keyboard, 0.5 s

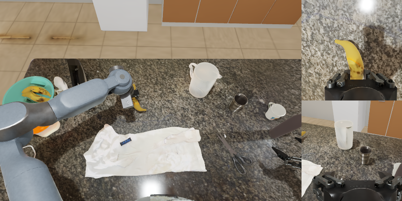R 493 651 185, -29 58 76, 94 1 35, 103. L -93 837 473, 9 95 29, -96 16 -22, 31. Camera 889, 0 87 49, 100 0 0

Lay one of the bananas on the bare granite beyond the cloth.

L> f17 w1 x14
